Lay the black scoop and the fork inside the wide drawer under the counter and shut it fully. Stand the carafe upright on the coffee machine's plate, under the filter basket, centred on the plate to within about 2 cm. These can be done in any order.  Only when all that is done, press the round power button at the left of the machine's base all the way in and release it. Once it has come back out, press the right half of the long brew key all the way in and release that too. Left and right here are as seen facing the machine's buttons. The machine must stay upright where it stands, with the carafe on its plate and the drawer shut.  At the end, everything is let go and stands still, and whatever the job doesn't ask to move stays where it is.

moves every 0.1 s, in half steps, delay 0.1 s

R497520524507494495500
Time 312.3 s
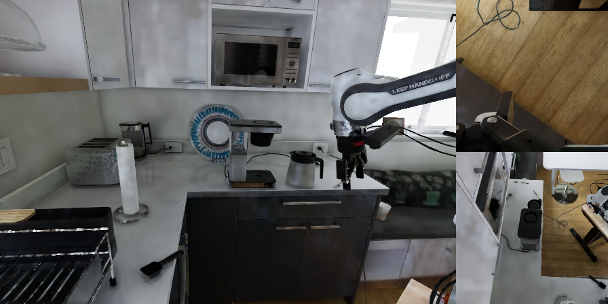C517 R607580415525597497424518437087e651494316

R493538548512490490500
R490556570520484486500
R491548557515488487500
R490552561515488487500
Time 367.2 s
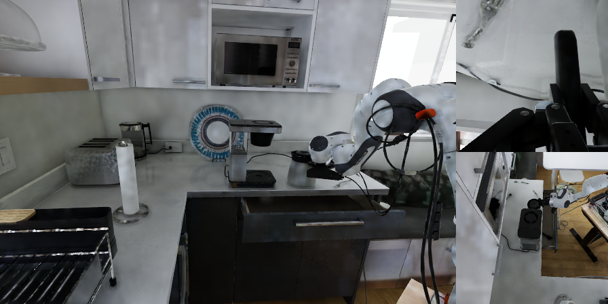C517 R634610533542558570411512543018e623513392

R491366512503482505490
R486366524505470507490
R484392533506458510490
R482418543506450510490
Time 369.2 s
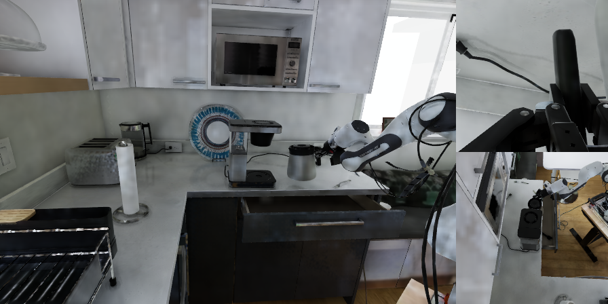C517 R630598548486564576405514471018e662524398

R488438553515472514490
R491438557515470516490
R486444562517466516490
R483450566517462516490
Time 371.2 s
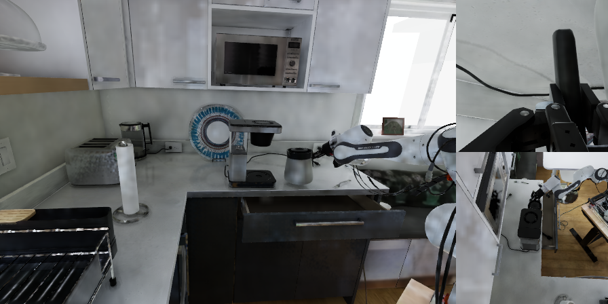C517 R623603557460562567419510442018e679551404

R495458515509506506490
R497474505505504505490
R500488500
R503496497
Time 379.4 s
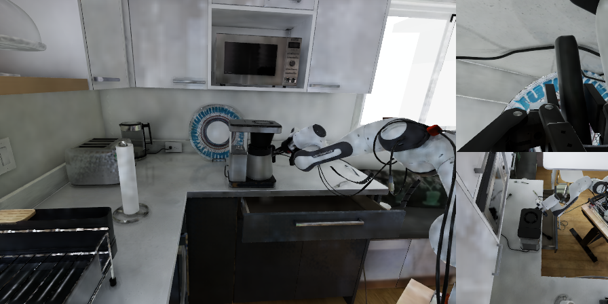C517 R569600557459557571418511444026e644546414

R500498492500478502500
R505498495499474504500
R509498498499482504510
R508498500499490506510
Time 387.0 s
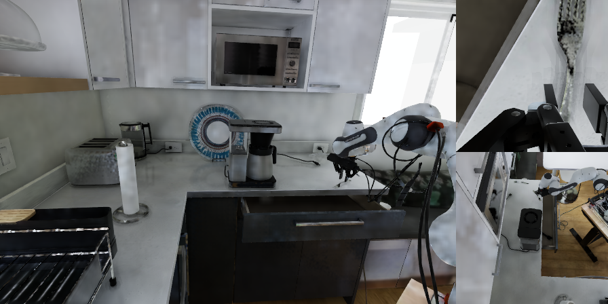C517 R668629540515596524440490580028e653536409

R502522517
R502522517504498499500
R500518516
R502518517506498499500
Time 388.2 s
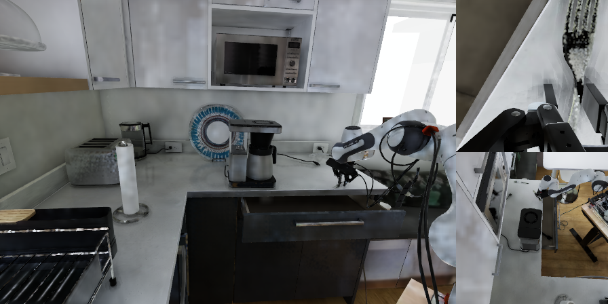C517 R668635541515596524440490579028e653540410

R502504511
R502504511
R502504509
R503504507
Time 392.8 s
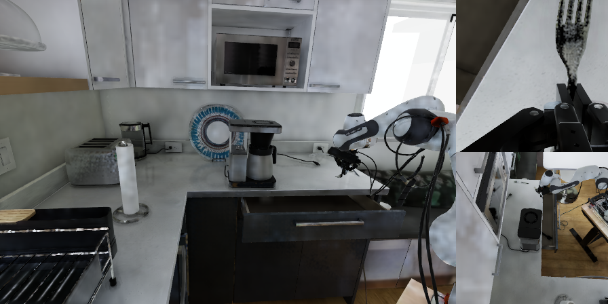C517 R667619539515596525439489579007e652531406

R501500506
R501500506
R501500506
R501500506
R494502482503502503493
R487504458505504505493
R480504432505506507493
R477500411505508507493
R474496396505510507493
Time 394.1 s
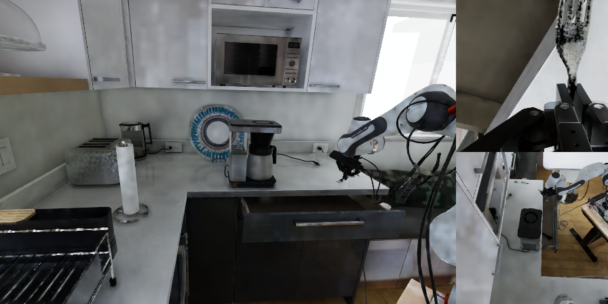C517 R662621525510595528443483580007e651517396

R469500372504512509493
R478498399505510507493
R483524429503508505493
R489552459503508503493
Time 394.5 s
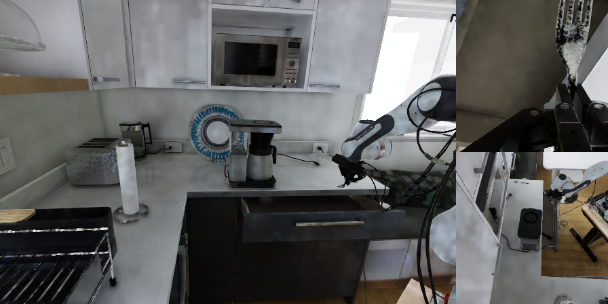C517 R658622512508596528446480582007e650509388

R491564477503506503493
R495580493504506501493
R499590504504506499493
R500578510505506497493
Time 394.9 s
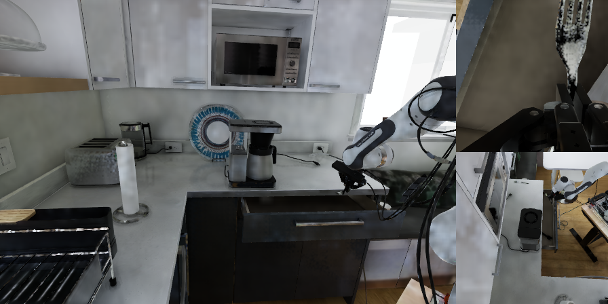C517 R657631507506596528448479583007e650510388

R499584512503504497493
R501588515503504497493
R502572517503504497493
R503576523505498497493
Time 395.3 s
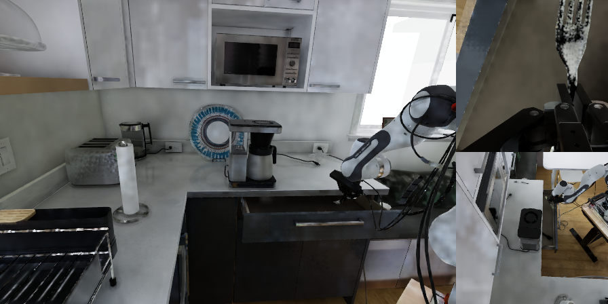C517 R656643507506596528450479584007e650515394

R504580530505492497493
R503580533505478495493
R502582537505466495493
R503578540505460497493
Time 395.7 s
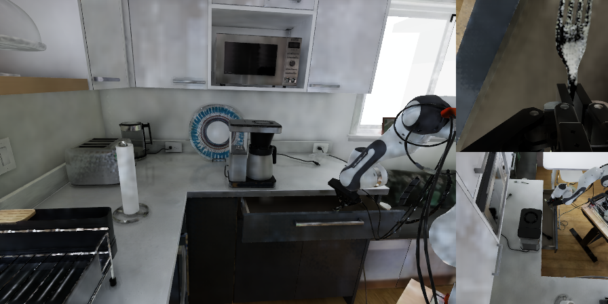C517 R656654508505596528446479581007e651521399

R504568538505462497493
R504556536504466499493
R504538530504476499493
R500530527504478499493
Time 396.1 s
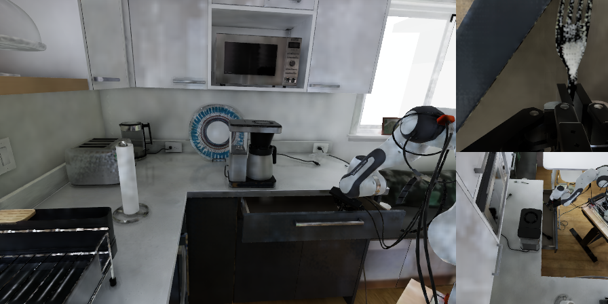C517 R656662510501596529434479572007e655528404

R499526524504480499493
R497524522504482499493
R498526520504482499493
R500526518505484497493
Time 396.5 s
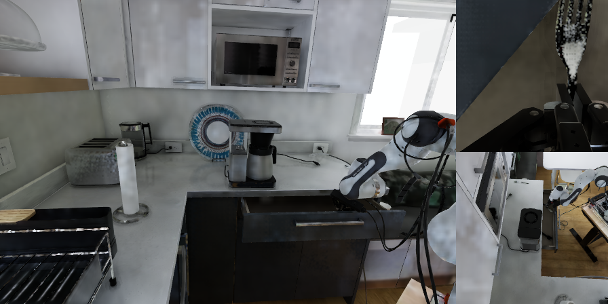C517 R656666513498596529428478566007e659533405

R500526518505484497493
R500524518504484499493
R498518516504488499493
R501514515504492499493
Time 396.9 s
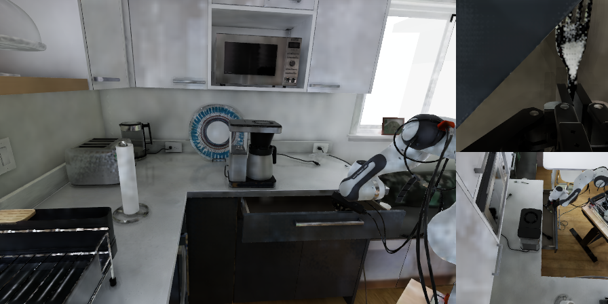C517 R656669514496596529424478561007e660535406

R502510511504494499493
R500506510502494498493
R498506510502494498515
R500504508502496498515
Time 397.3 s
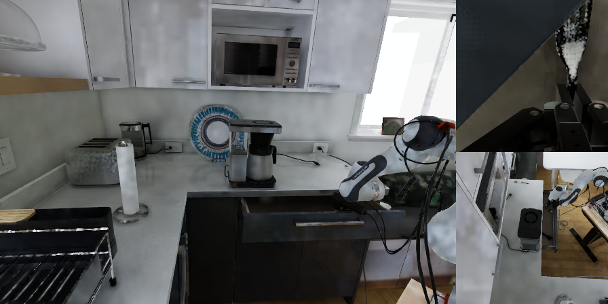C517 R656670514496595529423478560008e661537407

R501506506502496498514
R501506504502498498506
R500504502
hold
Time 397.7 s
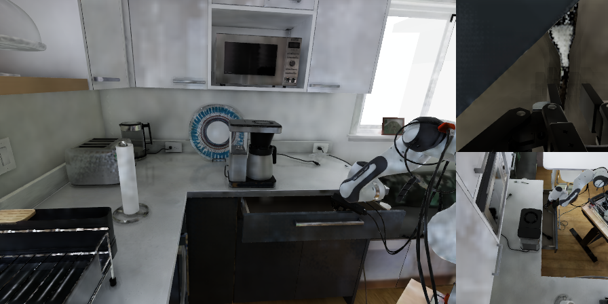C517 R656670515496595530421478558022e662538407

hold
hold
hold
hold
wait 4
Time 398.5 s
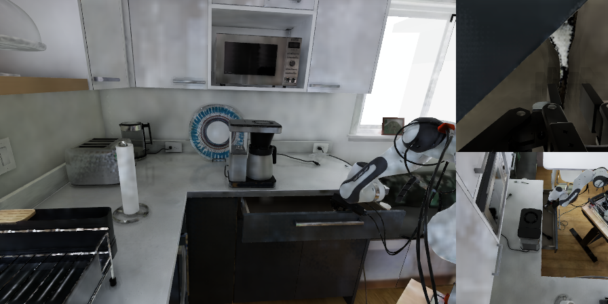C517 R656671515496595531421478558022e662538407

hold
R502474492
R501450486
R502426480
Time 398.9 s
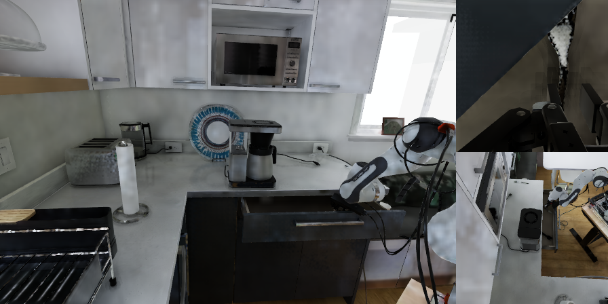C517 R656670516496595531422478558022e662537407

R501410469
R501394459
R501386449494500501500
R501378443491502502500
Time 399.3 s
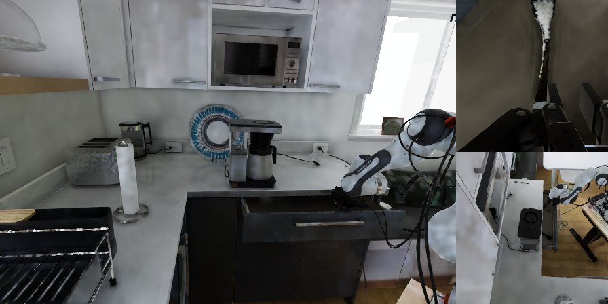C517 R656661517497594534421476557022e661532404

R500374438491500502500
R496372427490498500500
R492374416490494498500
R482414398491488494500
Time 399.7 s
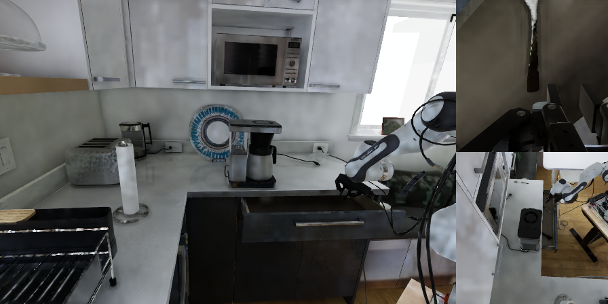C517 R657641514497594534422476558022e661519394

R474452379490484490500
R466488367490482488500
R473500391492484492500
R474508398494484488500
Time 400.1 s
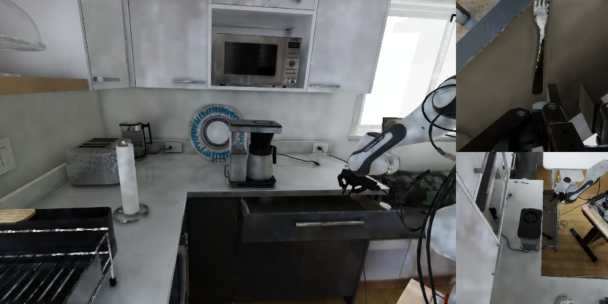C517 R654633502499595531418481555022e656509385

R475510402497482487500
R472514395497478485500
R479510411497484487500
R480508407497484485500
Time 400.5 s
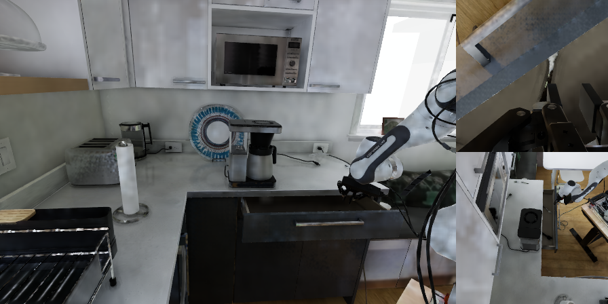C517 R649636490501595530413486548022e653504381

R480508405500484484500
R474510398500484484500
R479506413499488487500
R481516420498490489500
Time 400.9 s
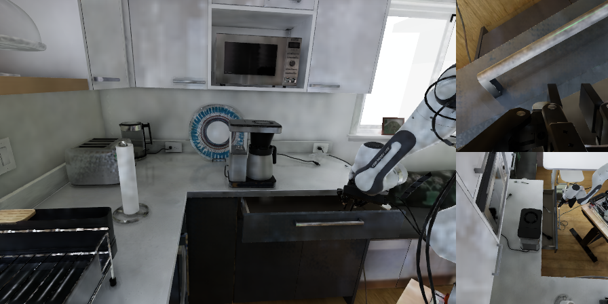C517 R645639478505595529409493540022e648501377

R486524427498490489500
R488540434500490490500
R487552440500492492500
R489564457499494494500
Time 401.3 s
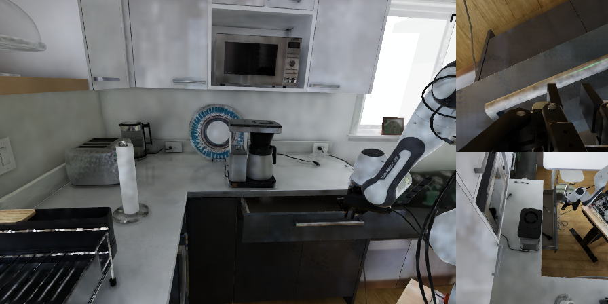C517 R643644469509595529406498535022e645501376

R492576474
R495590495
R496600516
R498576536
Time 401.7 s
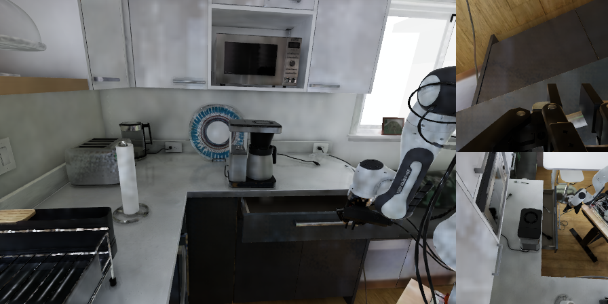C517 R641653463511595529406500534022e642504382

R497550551
R497522557
R497504559
R500500566504494499500
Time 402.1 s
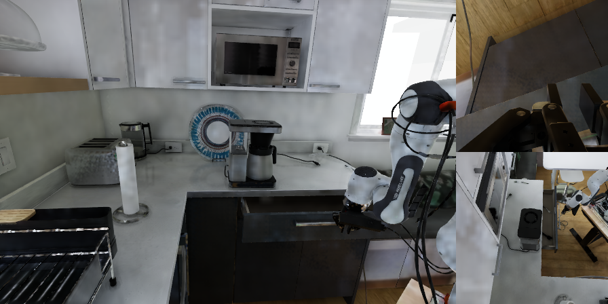C517 R640661468510595529406500534022e640510390

R502502572507488495500
R503508587512484492500
R498506610518478494500
R497502606517482496500
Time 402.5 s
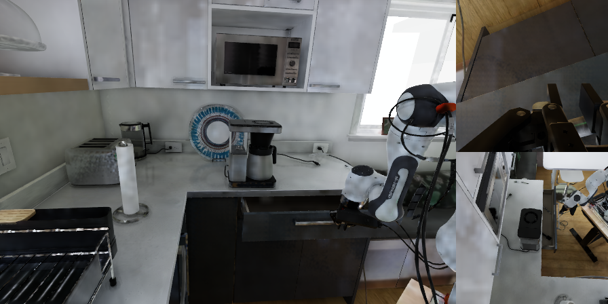C517 R640661474510594532404500529022e639512393

R494500618519482496500
R493500623519482496500
R492500607517484496500
R491500613517484496500
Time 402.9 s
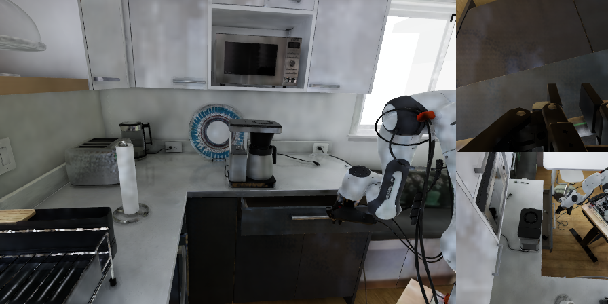C517 R639661486508591540402500521022e634518398

R490502619517484496500e469566546
R491502603515486497500
R490500608517486498500
R490500606517484498500
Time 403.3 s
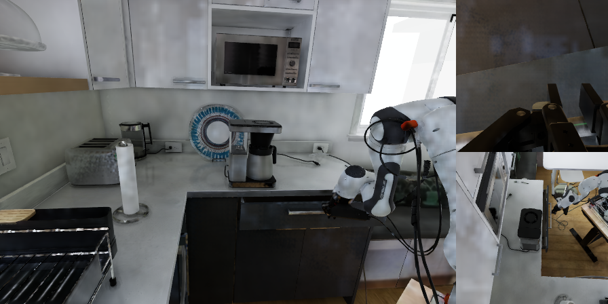C517 R638661498507589545401500515022e631524403

R491500605515484497500
R490498598513488497500e526546530
R492496588510492500500e550534526
R498494571508494500500
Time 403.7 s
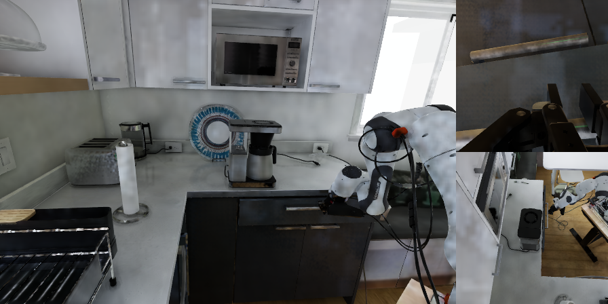C517 R636662508505587550401500510022e630530406

R504490562507494497500e550518513
R506490555505496497500
R505490550505498497500
R506490544
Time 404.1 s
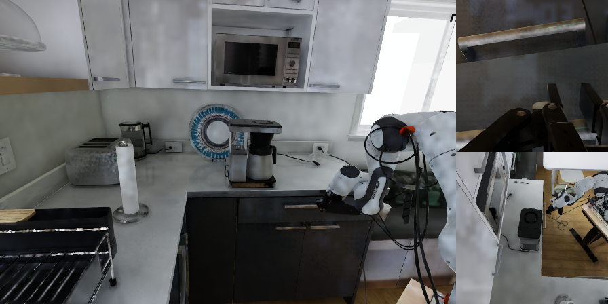C517 R635663513503586551400499508022e637532408

R506490544
R506490544
R505490548
R506490546
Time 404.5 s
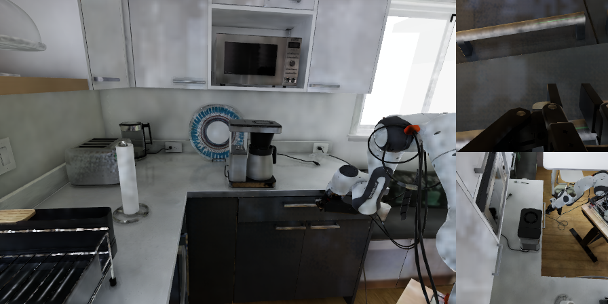C517 R635663515503586551400499508022e640533408

R507490543
R508490537
R507490530
R508490528
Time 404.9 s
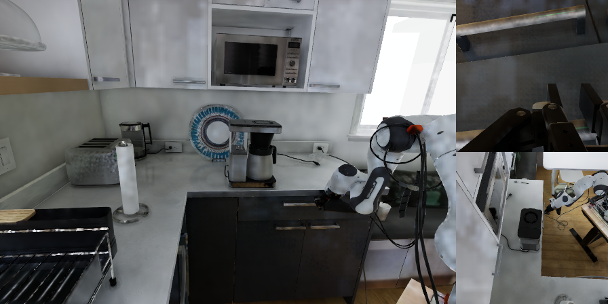C517 R635663517503586552400499508022e642534409

R508490526
R508490526
R510490521
R509490514
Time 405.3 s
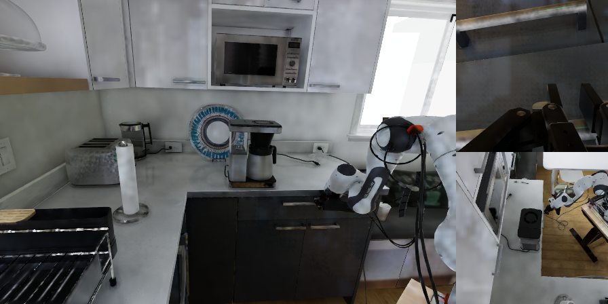C517 R635663519503585552400499508022e642534409

R506492508
R503494505
R503494505
R503494505
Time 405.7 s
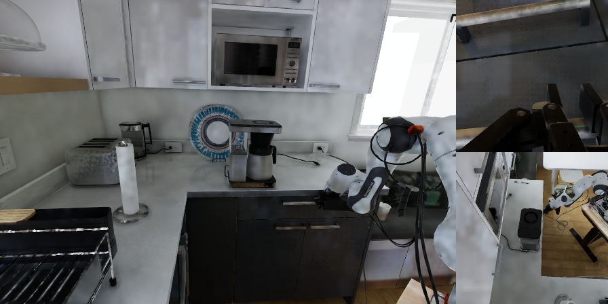C517 R636662520504585552400500508022e642534409

R503494505
R503494505
R503494505
R503494505
R503494505
R503494505
R503494505
R503484476500498498500
R506474448
R505468433
R480448416498488491500
R453436401493476486500e443412442
R431430405490468481500
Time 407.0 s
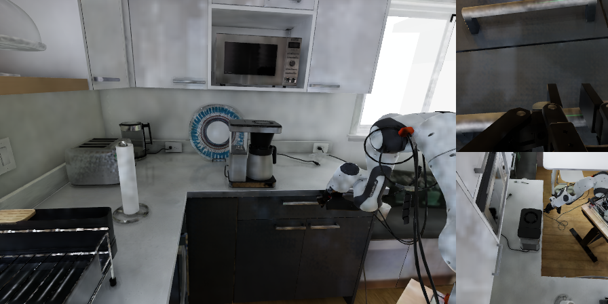C517 R636658518505584555400503503022e636531407

R425428405488462479500
R432436413489458477506
R436444420489454477506
R440456429491452477500
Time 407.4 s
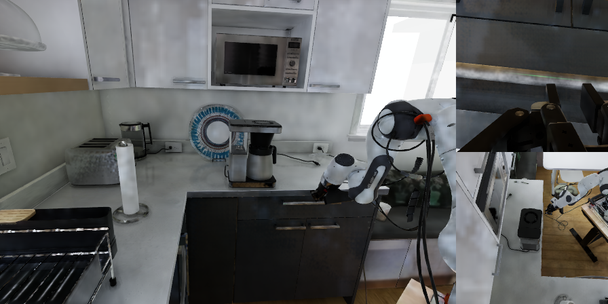C517 R625646514503583555402513485026e636521401

R442466438492452480500
R442474446496452481500
R443478452498450483500
R443482461500450484500
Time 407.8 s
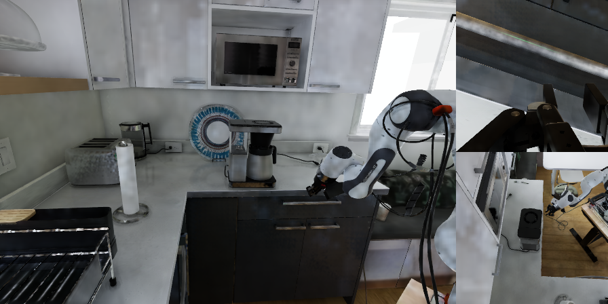C517 R615638512498583556410523462028e639516396

R442484464499448485500
R442486468501448488500
R441488472503448488500
R442492477502448490500
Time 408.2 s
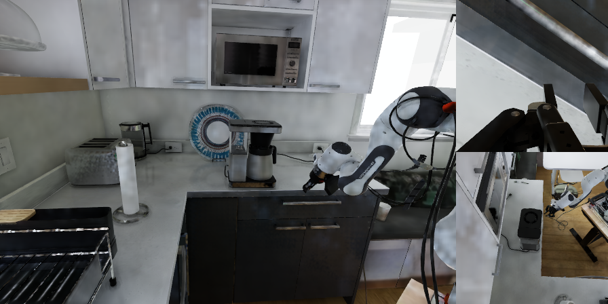C517 R607632514490581557425531442028e642515396

R437496480504448491500
R436502484504446493500
R437508488506446493500
R434510493506446493500
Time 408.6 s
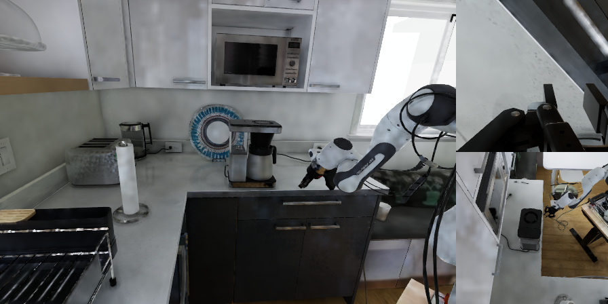C517 R600626515480579558443539427028e649516396

R433512497508446494500
R431514499510448494500
R429514498511448496500
R427518498513448497500
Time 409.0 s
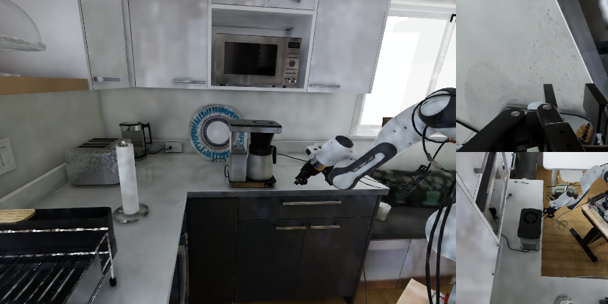C517 R594623518470577557464546419028e659522398

R427520498515448499500
R438526492510460500500
R441528489510464502472
R441530487510466502472
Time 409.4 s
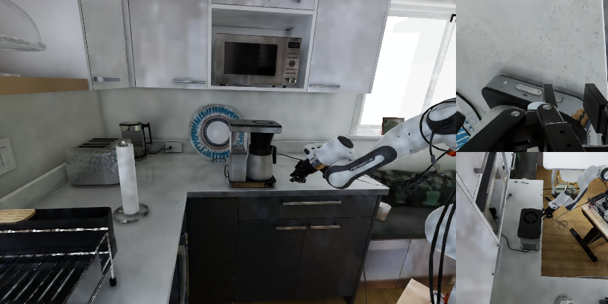C517 R589621522460572556482554418027e667530401

R438528484510466502475
R443528479506472501484
R446528477506474501493
R446528477508474502500
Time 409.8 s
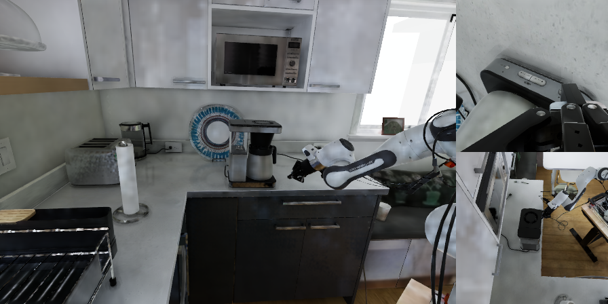C517 R586621524453569555492559420000e672538403

R444526477510472502500
R442528477510472502500
R445528473508476502500
R447528470503482503500
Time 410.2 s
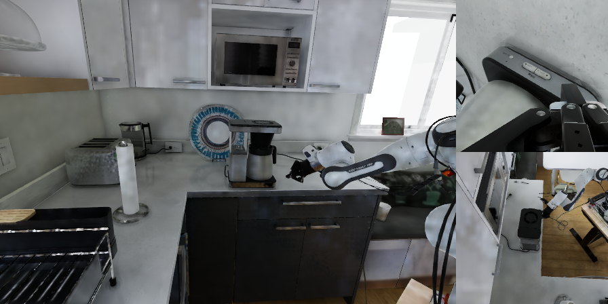C517 R584621526448565555498564423000e675545404

R450526466500486500500
R453524463498488500500
R453522461498488498500
R455522461498490498500
